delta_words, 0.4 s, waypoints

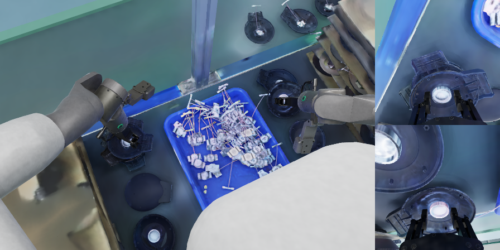R 302 859 415, -10 87 48, -99 -7 -8, 40. L -171 832 277, 0 100 0, 85 0 -52, 40. Camera 895, 0 93 36, 100 0 0

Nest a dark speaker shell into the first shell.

R left 1 down 4 away 2 tipaway 0 open 1 L down 1 tipaway 0 open 1
